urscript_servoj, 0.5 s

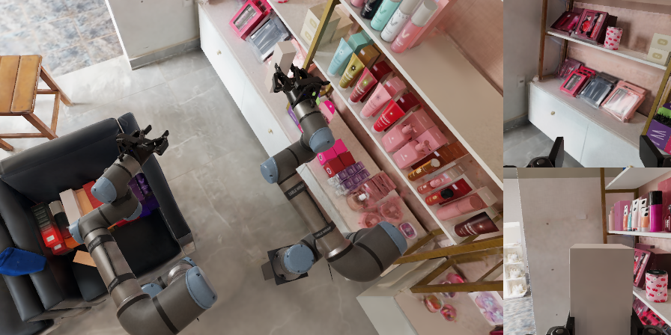R joints -70 -77 -96 -8 75 3, 591 -303 717, 100 9 -2, 9 -99 -5, 48. L joints -67 -77 -119 -12 30 13, 557 146 491, 75 -62 -24, -59 -78 19, 71. Camera -45 82 1520, 34 -21 -92, -26 -96 12
servoj([-1.2146, -1.3451, -1.6812, -0.1383, 1.3071, 0.0464]) # right
rq_move(116) # right
servoj([-1.1700, -1.3495, -2.0745, -0.2126, 0.5287, 0.2314]) # left
rq_move(47) # left

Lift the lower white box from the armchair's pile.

servoj([-1.2034, -1.2224, -1.5469, -0.3957, 0.8295, 0.0351]) # right
rq_move(234) # right
servoj([-0.8369, -1.1295, -2.0376, -1.1560, 0.7642, 0.7242]) # left
rq_move(46) # left
